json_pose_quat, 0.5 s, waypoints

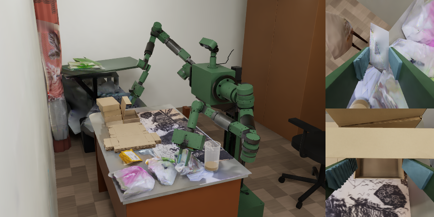R 433 -422 144, 49 -4 -87, -6 -100 1, 86. L 405 483 122, 36 28 -89, 62 -78 1, 35. Camera 944 1676 876, -32 -88 -34, -94 34 0
{"right": {"position": [0.433, -0.422, 0.144], "rotation": [0.013, 0.967, -0.030, 0.254], "gripper": 0.086}, "left": {"position": [0.405, 0.483, 0.122], "rotation": [0.074, -0.918, -0.321, -0.220], "gripper": 0.035}}

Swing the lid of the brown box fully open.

{"right": {"position": [0.458, -0.423, 0.163], "rotation": [0.010, 0.965, -0.035, 0.258]}, "left": {"position": [0.406, 0.483, 0.122], "gripper": 0.027}}
